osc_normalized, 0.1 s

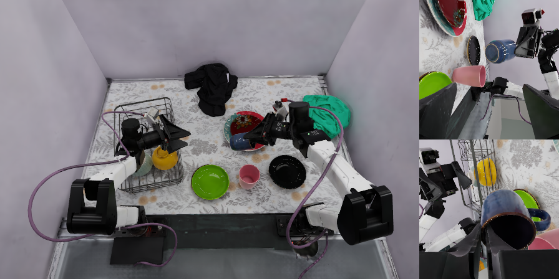R 271 -98 218, 41 80 -44, -5 -46 -89, 6. L 280 128 194, 45 -88 -17, -7 -23 97, 85. Camera -181 17 960, 51 2 -86, 0 -100 -3

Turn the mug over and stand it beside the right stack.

[-0.008, -0.064, -0.027, -0.072, 0.004, -0.004, 1.00, -0.001, 0.028, -0.004, 0.064, -0.001, 0.013, -0.77]
